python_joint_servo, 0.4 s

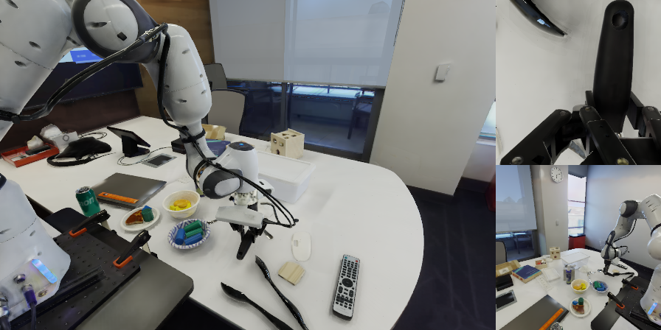R joints -34 48 1 -121 -4 170 -43, 455 -285 44, 1 0 -100, -22 98 -1, 36. Camera -60 -619 642, 75 47 -46, 51 -86 -4
arm.servo_j([-0.597, 0.841, 0.022, -2.108, -0.075, 2.976, -0.750])
arm.gripper.move(0.036)

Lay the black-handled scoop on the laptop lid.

arm.servo_j([-0.445, 0.528, 0.070, -2.373, -0.164, 2.907, -0.759])
arm.gripper.move(0.000)
